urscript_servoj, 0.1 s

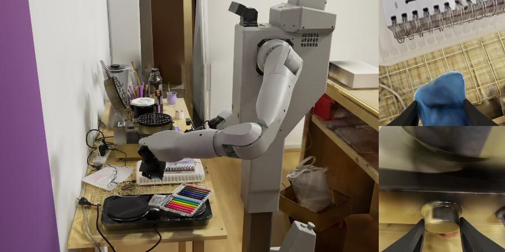R joints 40 -29 6 119 -23 -10 -20, 376 -286 57, 90 -3 -43, 0 -100 8, 39. L joints 44 54 -67 -92 7 7 68, 514 199 94, -14 -48 -86, -96 29 -1, 44. Camera 516 1806 912, -8 -94 -34, -100 9 0
servoj([0.7055, -0.5063, 0.0997, 2.0825, -0.3982, -0.1752, -0.3566]) # right
rq_move(146) # right
servoj([0.7628, 0.9447, -1.1676, -1.5996, 0.1187, 0.1204, 1.1836]) # left
rq_move(132) # left

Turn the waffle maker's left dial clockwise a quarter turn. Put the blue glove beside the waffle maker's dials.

servoj([0.7241, -0.4909, 0.0427, 2.0721, -0.5694, -0.1197, -0.2307]) # right
rq_move(203) # right
servoj([0.7735, 0.9554, -1.1612, -1.6207, 0.1297, 0.1398, 1.1962]) # left
rq_move(171) # left
